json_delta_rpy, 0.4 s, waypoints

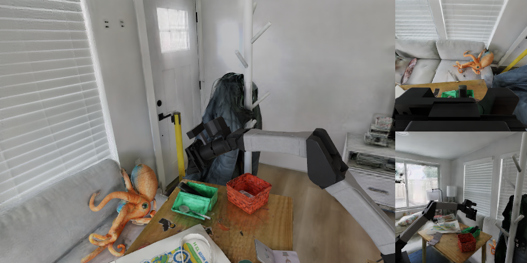R 648 -69 162, 86 6 -50, 7 -100 0, 45. Camera 215 578 623, 49 -79 -36, -86 -50 -6

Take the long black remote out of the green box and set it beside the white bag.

{"arm": {"position": {"x": 26.1, "y": -7.7, "z": -49.6}, "rotation": {"roll": 0.4, "pitch": -0.3, "yaw": 1.0}, "grip": 0.62}}
